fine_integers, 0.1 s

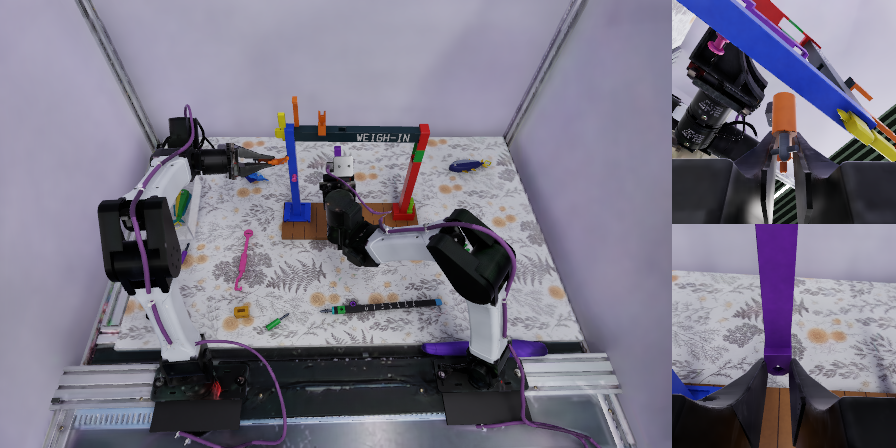R 428 -2 178, 100 -1 -4, -1 -100 5, 18. L 417 161 262, 25 -95 -21, 63 0 77, 12. Camera -199 42 899, 57 -4 -82, -3 -100 2
42792,-157,17824,22328,489,21512,1767,41707,16057,26215,16007,7939,-2870,1218

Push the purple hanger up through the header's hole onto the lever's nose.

42775,-182,19778,22140,-76,22104,1,41711,16057,26218,16020,7941,-2857,0
